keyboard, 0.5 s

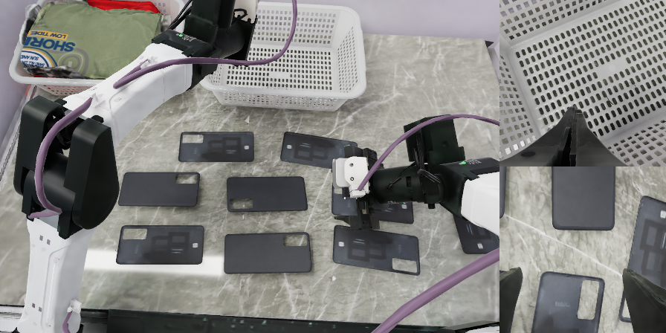R 167 625 265, -79 59 15, -4 -30 95, 85. L -6 562 564, 41 51 76, 88 0 -48, 2. Camera 702, 0 89 46, 100 0 0

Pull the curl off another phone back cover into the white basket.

R> a68 f28 s75 k9 q1 j2 L> d3 f24 w5 k2 j1 z48
